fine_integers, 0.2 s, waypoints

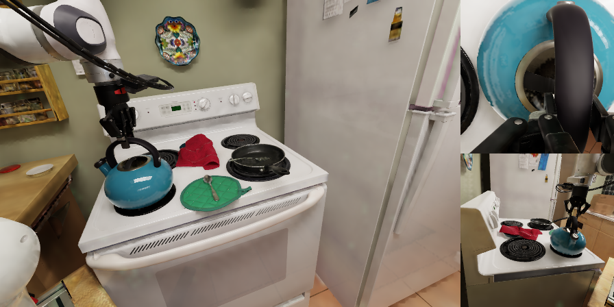R 351 216 192, 0 0 -100, -81 -58 0, 30. Camera 108 -381 394, 68 59 -43, 62 -78 -9
35086,21612,19203,-27917,14379,-16,3042

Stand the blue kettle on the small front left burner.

35184,21691,19400,-27882,14394,-34,0
